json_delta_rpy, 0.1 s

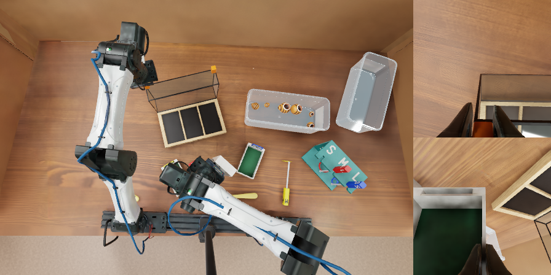R 216 -8 152, 48 -23 -84, 62 77 15, 3. L 490 231 188, 25 9 -97, 28 -96 -1, 16. Camera 156 9 862, 20 0 -98, 4 -100 0

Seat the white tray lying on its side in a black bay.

{"right": {"position": {"x": 6.2, "y": -1.5, "z": 3.0}, "rotation": {"roll": 2.7, "pitch": -0.3, "yaw": -3.0}, "grip": 0.00}, "left": {"grip": 0.12}}
